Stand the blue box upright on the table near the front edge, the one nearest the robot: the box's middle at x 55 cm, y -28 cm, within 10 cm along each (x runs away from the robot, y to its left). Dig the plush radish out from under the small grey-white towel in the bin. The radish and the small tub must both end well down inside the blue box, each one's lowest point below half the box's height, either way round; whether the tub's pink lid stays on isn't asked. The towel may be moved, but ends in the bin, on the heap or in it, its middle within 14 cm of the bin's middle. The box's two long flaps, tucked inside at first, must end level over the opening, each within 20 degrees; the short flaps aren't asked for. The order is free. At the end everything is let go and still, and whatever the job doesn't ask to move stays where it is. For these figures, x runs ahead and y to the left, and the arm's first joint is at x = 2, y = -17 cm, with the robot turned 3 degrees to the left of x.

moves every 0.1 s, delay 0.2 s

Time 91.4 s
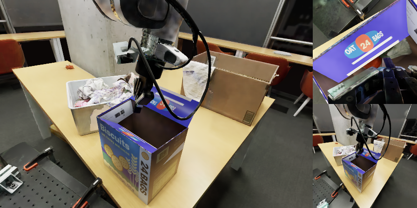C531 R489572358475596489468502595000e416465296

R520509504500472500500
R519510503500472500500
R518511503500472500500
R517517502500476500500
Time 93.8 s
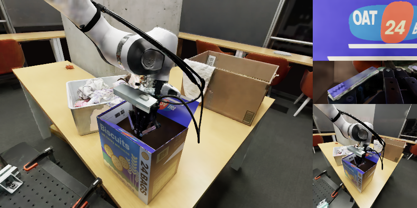C531 R490601357479595478422498563000e427474304

R513510502500500496500
R510509502
R507506502
R504503503
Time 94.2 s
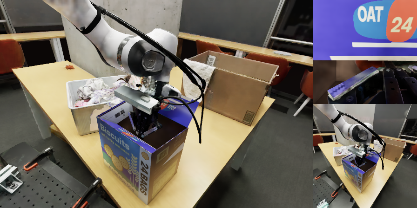C531 R492602357482596478422499562000e427474304

R502500503
R502498503
R501498502
hold
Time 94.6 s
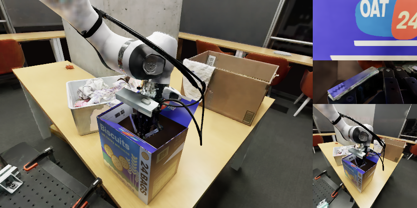C531 R493604357483596478422500563000e429475305

hold
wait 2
R496499494494500506500
R492499490487500511500
R492498490489500510500
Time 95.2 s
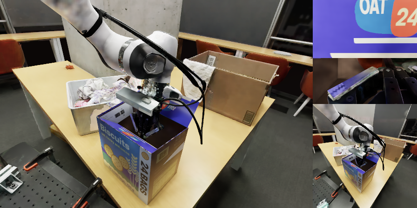C531 R493604357483596478422500563000e429475305

R494498493493500506500
R496494497496500503500
R497488499497499501500
R499479502
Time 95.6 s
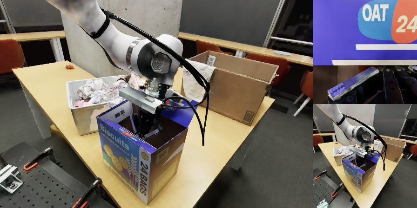C531 R492604354475592470423499563000e431478307

R500473504
R501463505
R500455504
R498451502
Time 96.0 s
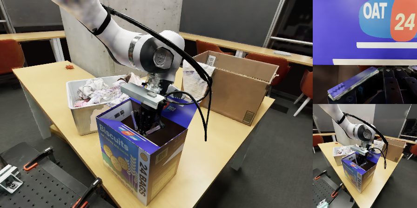C531 R493600355475592469422500563000e431478307

R495451499
R499455506
R504460514
R512460524503499499500
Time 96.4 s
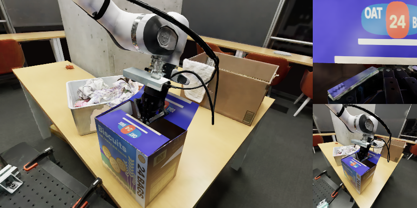C531 R495588357476592469423501563000e429476306

R518460531506499497500
R522457537511499494500
R524455541514499492500
R524462543515499492500
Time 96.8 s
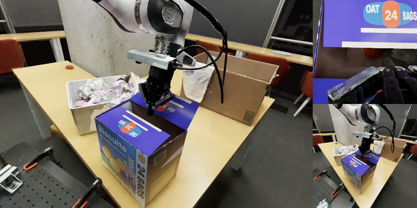C531 R500576363480594472422502563000e428475306

R523470542516499492500
R520478538514499493500
R511487526510499495500
R509493524509498496500
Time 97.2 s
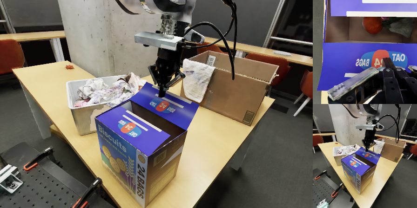C531 R509565374490598484423502564000e428475306

R508498524508498497500
R508499524508498497500
R508500522508499498500
R506500521507499499500
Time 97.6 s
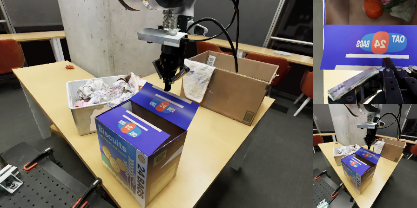C531 R514562379496599490423503564000e428475306

R505500519506499499500
R505500517506499499500
R504499517506499499500
R503499517506498499500
